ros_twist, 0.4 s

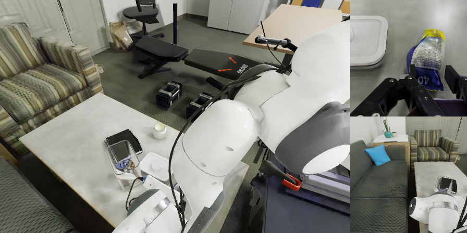R 448 148 31, -11 -80 -59, -99 14 -2, 46. Camera 307 484 777, 30 -68 -66, -91 -41 0

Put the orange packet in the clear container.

twist: {linear: {x: -0.001, y: -0.001, z: 0.001}, angular: {x: -0.01, y: 0.01, z: -0.01}}
gripper: {position: 0.062}
